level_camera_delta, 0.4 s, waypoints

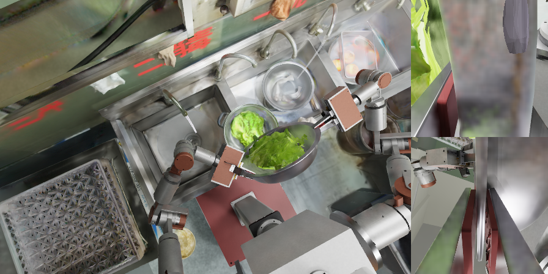R 430 866 146, -81 14 -57, 58 35 -73, 5. L 184 930 -39, 88 33 -34, -40 13 -91, 16. Camera 1179, 0 99 12, 100 0 0

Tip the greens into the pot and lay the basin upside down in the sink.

R490497521485498489495 L500493509484498489485
